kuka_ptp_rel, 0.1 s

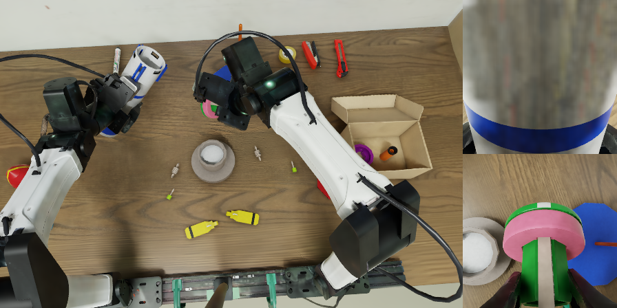R joints 26 102 94 -51 -10 -44, 397 -28 214, 36 37 -85, 91 -36 23, 30. L joints 2 91 59 -4 23 43, 456 209 189, 76 -35 -55, -60 -69 -40, 69. Camera 54 -25 835, 34 -2 -94, -7 -100 0

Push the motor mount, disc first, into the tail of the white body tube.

R: GRIP(0.0)
L: PTP_REL {A1 -0.60, A2 2.65, A3 -0.93, A4 5.82, A5 0.93, A6 2.07}
L: GRIP(28.4)
